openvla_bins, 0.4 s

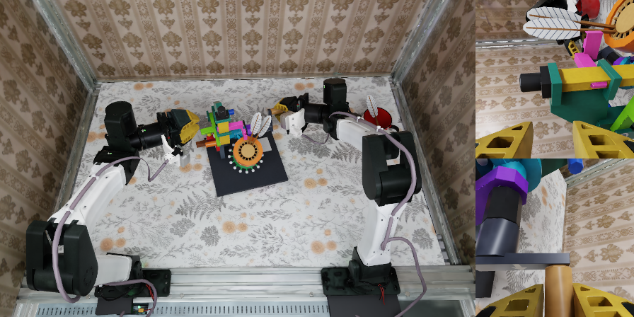R 122 -146 1017, -87 -15 48, -14 -85 -51, 18. L -109 -89 847, 90 -30 32, -11 55 83, 26. Camera 965, -2 -50 -87

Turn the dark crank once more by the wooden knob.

126 128 137 127 129 128 40 128 128 128 128 128 128 72
